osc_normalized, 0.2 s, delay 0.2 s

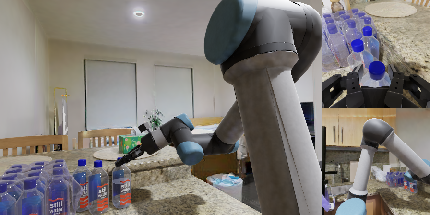R 655 30 168, 66 56 -50, 65 -76 -1, 47. Camera 35 426 357, 71 -70 2, -70 -71 -2

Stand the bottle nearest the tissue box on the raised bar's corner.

[-0.002, 0.001, 0.001, 0.000, 0.000, 0.000, 1.00]
